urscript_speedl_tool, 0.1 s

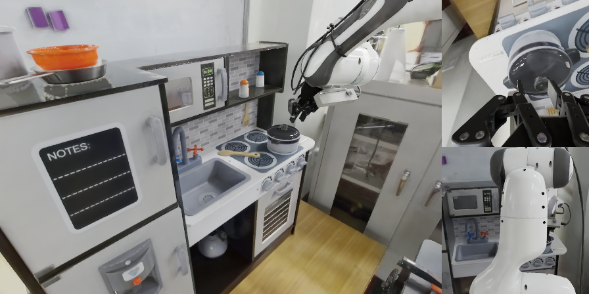R 267 326 782, -18 91 37, -94 -4 -35, 38. Camera 458, -1 49 87, 100 3 0

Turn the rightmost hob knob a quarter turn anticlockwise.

speedl(in_tool([0.141, -0.099, 0.051, -0.17, 0.50, 1.33]), a=5)
rq_move(152)
